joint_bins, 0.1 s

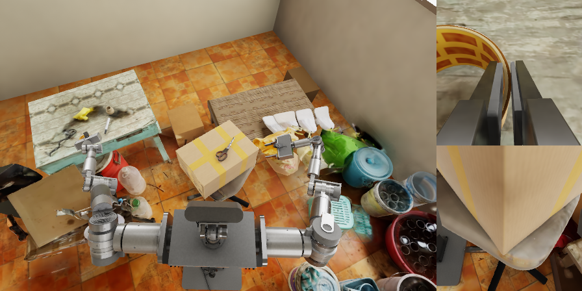R joints 151 -66 -98 -18 74 103 -108, 583 -326 151, 0 85 -52, 100 -1 -2, 79. L joints -129 -61 106 -22 -18 15 -22, 696 880 61, 66 38 -64, 50 -86 1, 4. Camera -92 -6 1440, 48 0 -88, 3 -100 2

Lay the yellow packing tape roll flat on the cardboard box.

128 128 128 128 128 128 128 255 142 131 119 92 138 153 118 0
